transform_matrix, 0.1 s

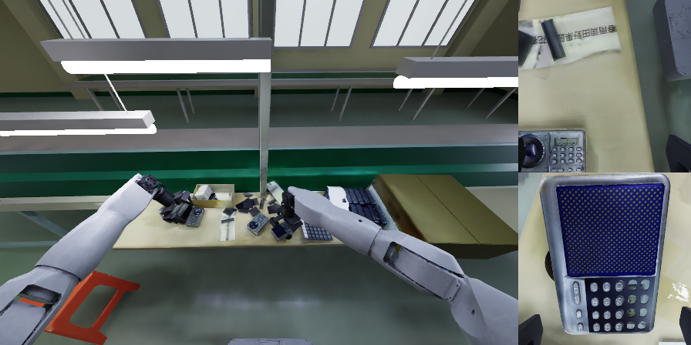R 589 -85 54, -6 -3 -100, 86 51 -7, 89. L 573 385 184, -7 -53 -85, -99 13 0, 89. Base. Camera 157 62 834, 72 0 -69, 0 -100 0
right matrix: -0.514 0.855 -0.065 0.589 0.858 0.513 -0.028 -0.085 0.009 -0.070 -0.997 0.054; gripper: 0.089
left matrix: -0.110 -0.992 -0.066 0.573 -0.838 0.128 -0.530 0.385 0.534 -0.003 -0.845 0.184; gripper: 0.089
base: 0.000 0.000 0.000

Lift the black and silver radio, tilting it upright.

right matrix: -0.515 0.856 -0.048 0.588 0.857 0.515 -0.020 -0.086 0.007 -0.051 -0.999 0.046; gripper: 0.090
left matrix: -0.110 -0.992 -0.065 0.573 -0.838 0.128 -0.531 0.385 0.535 -0.004 -0.845 0.184
